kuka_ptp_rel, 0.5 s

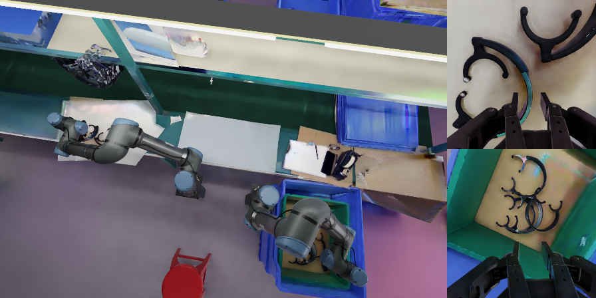R joints -202 -104 -118 -48 90 -142, -313 -657 66, 0 0 -100, 48 -88 0, 34. L joints -6 -141 -61 -65 92 146, 207 1042 47, -4 7 -100, -89 -45 0, 35. Camera -108 0 1429, 27 4 -96, 16 -99 0

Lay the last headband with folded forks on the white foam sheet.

R: GRIP(34.2)
L: PTP_REL {A1 -0.16, A2 3.86, A3 4.04, A4 -7.92, A5 0.02, A6 -0.16}
L: GRIP(33.9)
